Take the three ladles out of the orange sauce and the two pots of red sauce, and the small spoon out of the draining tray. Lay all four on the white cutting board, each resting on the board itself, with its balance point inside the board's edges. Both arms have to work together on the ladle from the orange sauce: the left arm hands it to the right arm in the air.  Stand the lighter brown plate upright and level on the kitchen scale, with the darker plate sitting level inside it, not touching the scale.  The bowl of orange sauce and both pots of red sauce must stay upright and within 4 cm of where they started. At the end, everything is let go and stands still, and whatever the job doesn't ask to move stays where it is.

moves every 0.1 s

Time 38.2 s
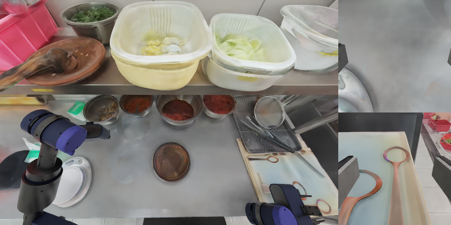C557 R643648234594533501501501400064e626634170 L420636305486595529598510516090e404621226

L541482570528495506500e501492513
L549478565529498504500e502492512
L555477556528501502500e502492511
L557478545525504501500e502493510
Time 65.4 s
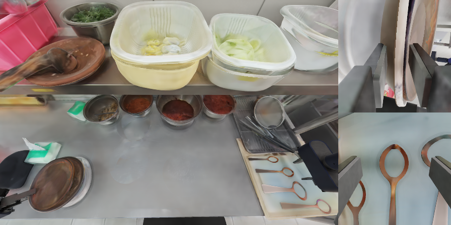C557 R647648267531595500499501400058e623630203 L375640248584531544527405516019e371619155

L496500498
hold
hold
hold
L500506500
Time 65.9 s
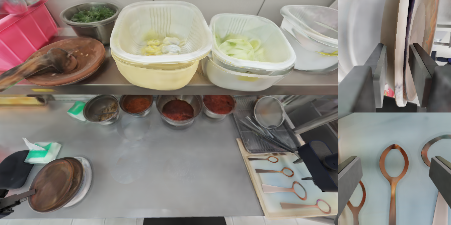C557 R647648267531595500499501400058e623630203 L375640248584531544527405516019e370619154

L500512500
L500512500e496495493
L500510500499499500490e494493490
L499508498
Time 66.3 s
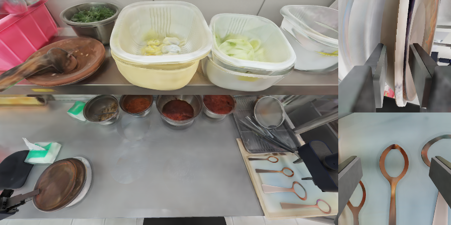C557 R647648267531595500499501400058e623630203 L375644248584531544527405516019e369618153

L500504499
L501501500500500500514
L501499500500500500509e494494494
L501497501500500500514e492492493
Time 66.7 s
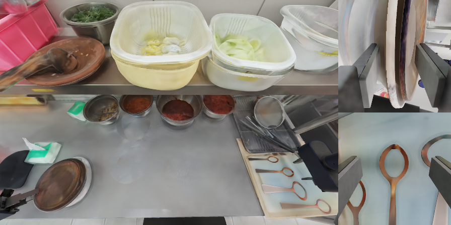C557 R647648267531595500499501400058e623630203 L374644249584530545526405516033e368616151

L501496500500500500509
L496496497
L491497495
L489497494
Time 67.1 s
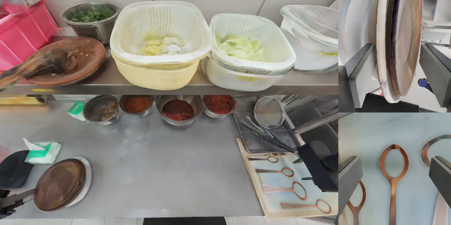C557 R647648267531595500499501400058e623630203 L373642248584530545526405515038e367615150

L489497494e488489494
L490497494e487487493
L489497493
L489497494
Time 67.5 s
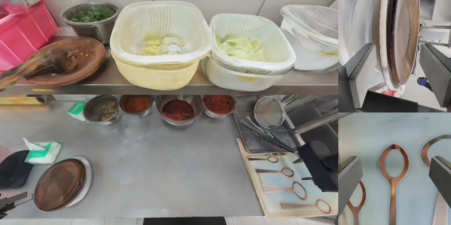C557 R647648267531595500499501400058e623630203 L368640245584530545526405515038e362611148

L490498495
L494499497
L495496497e490489494
L494493496e488486492
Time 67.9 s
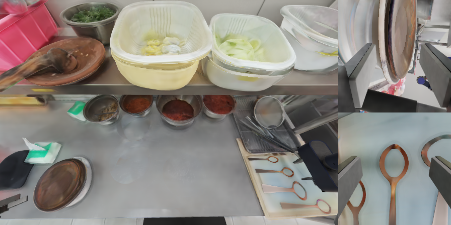C557 R647648267531595500499501400058e623630203 L366639244584530545526405515038e360608147

L494492495
L494491497
L494490497
L495490497
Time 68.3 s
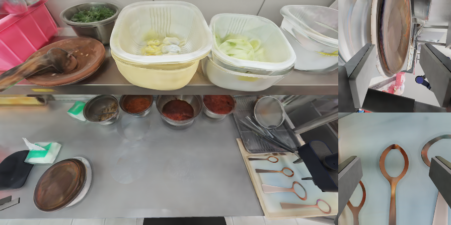C557 R647648267531595500499501400058e623630203 L363634242584530545526405515038e356605145

L495490497e490487493
L495490497e489485492
L496495497
hold
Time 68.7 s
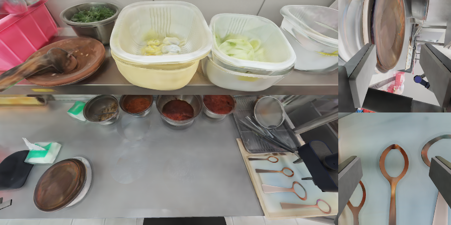C557 R647648267531595500499501400058e623630203 L361630241584530545526405515038e354601143

hold
hold
hold
hold
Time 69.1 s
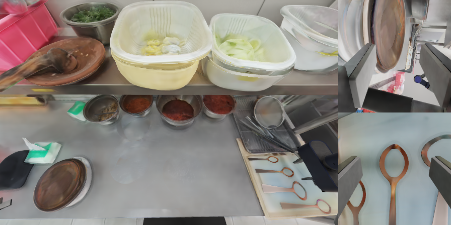C557 R647648267531595500499501400058e623630203 L361630241584530545526405515038e354601143

hold
hold
hold
hold
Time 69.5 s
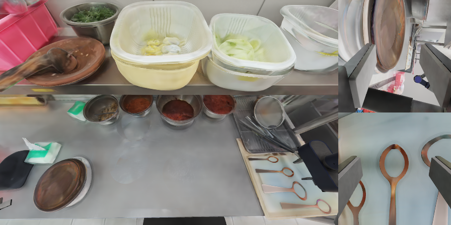C557 R647648267531595500499501400058e623630203 L361630241584530545526405515038e354601143

hold
hold
hold
hold
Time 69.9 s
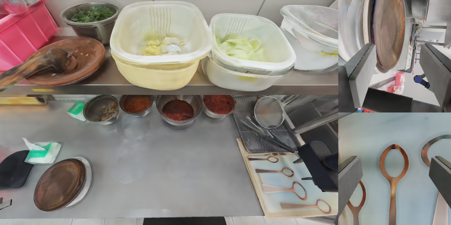C557 R647648267531595500499501400058e623630203 L361630241584530545526405515038e354601143

done
